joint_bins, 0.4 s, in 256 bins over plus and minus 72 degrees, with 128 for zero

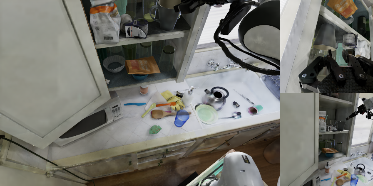R joints 54 -45 -41 -108 -34 130 -5, 561 -82 794, 81 13 -57, -26 95 -15, 37. Camera 171 317 1046, 49 -30 -82, -52 -86 0

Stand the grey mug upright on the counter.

127 128 128 128 128 128 128 106
